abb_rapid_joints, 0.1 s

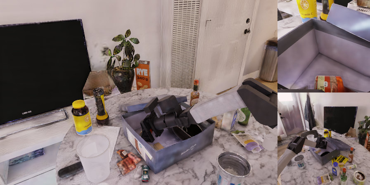R joints 9 157 117 10 -8 -5, 663 123 24, 82 27 -51, 31 -95 -1, 72. Camera 181 599 586, 66 -60 -45, -69 -72 -4
MoveAbsJ [8.6,157.1,116.5,9.6,-8.4,-4.6], vmax, fine, tool0;
g_MoveTo 72.3;

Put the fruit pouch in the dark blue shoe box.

MoveAbsJ [8.1,142.3,106.1,4.9,-4.5,-0.8], vmax, fine, tool0;
g_MoveTo 71.8;
